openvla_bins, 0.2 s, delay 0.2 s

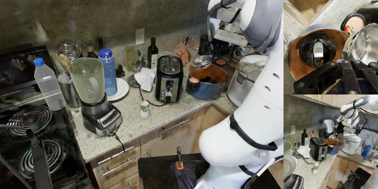R 361 -181 940, -18 71 68, -95 -30 6, 3. Camera 746, 0 -75 -66

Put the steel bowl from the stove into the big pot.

138 133 148 128 128 128 0
